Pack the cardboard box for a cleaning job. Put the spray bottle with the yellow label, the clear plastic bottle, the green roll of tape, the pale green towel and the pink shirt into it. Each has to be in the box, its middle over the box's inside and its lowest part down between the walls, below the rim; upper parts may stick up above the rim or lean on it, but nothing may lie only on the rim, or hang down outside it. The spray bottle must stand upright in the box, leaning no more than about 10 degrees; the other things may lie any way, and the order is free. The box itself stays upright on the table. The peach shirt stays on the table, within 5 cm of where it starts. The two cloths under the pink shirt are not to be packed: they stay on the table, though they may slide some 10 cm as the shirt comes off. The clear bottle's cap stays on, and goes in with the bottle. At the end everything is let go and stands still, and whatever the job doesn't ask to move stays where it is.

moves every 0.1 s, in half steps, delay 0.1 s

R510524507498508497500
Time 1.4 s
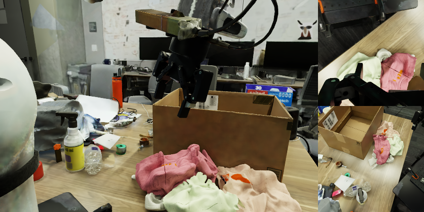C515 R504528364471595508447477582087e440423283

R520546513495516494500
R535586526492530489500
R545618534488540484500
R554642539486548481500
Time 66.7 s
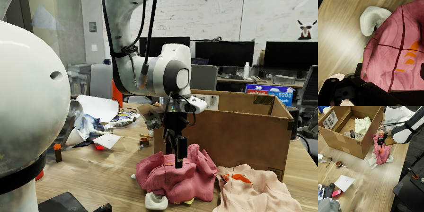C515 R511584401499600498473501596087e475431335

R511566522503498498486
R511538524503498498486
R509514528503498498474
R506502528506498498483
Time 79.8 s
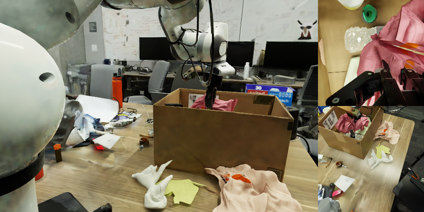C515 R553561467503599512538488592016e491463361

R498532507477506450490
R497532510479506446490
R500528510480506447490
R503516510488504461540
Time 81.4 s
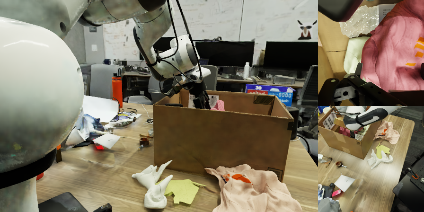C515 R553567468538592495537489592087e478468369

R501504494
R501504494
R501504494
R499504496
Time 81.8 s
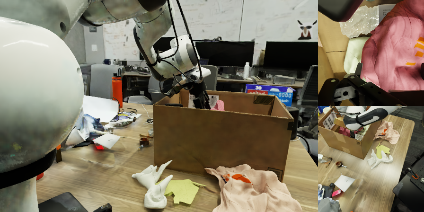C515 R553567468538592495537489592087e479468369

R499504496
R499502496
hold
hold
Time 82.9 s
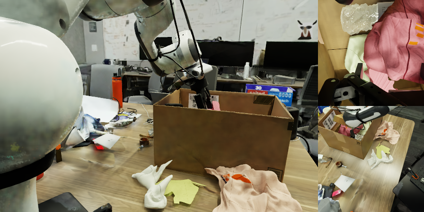C515 R553561468536593496538489592087e479464367

R446328458512496536500
R436344441511496534500
R428362431511496534500
R432398436509496528500
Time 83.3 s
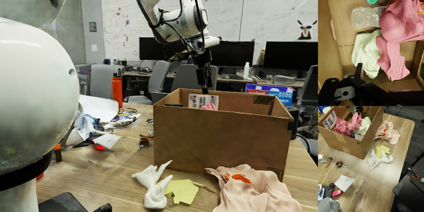C515 R549536463523597501539489592087e479450357

R440426443508496524500
R457460462506498518500
R470484480504498512500
R480498493503498510500
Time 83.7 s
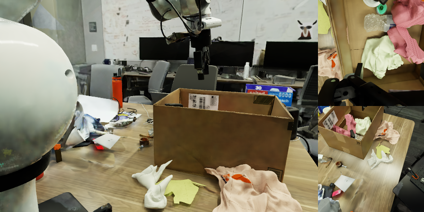C515 R543524455515599504539490592087e477440347

R486504501503498508500
R489502506503498508500
R493498508505498506500
R496494508504498505500
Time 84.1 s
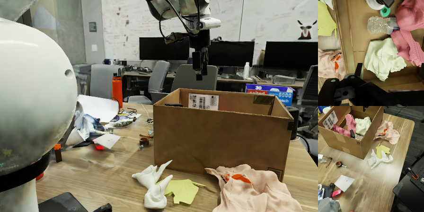C515 R541525454513599504539491592087e476439346

R500494507
R504496505
R504496505
R505498504
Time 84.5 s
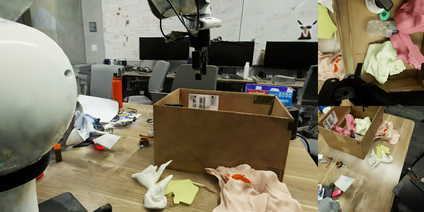C515 R540524454511599505538491592087e476439346

R505498504
R505500504
R502500503
hold
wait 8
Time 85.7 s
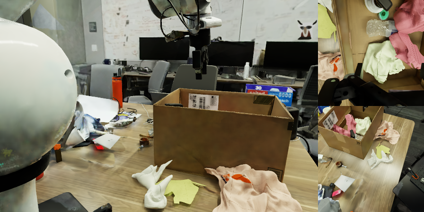C515 R540524454511599505538491592087e476439346

hold
hold
hold
hold
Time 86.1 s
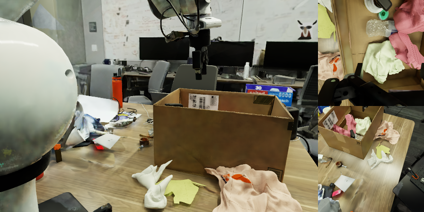C515 R541524455511599505538491592087e476439346

hold
hold
hold
hold
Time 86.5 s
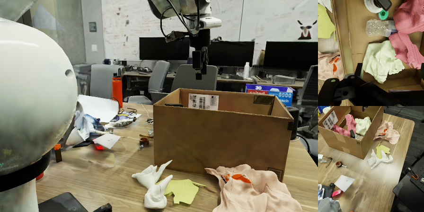C515 R541524455511599505538491592087e476439346

hold
hold
hold
hold
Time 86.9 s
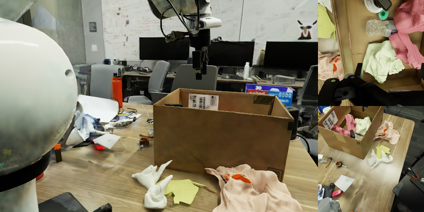C515 R541524455511599505538491592087e476439346

hold
hold
hold
hold
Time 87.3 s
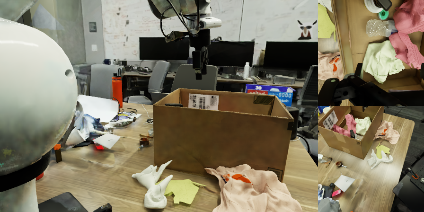C515 R541524455511599505538491592087e476439346

done
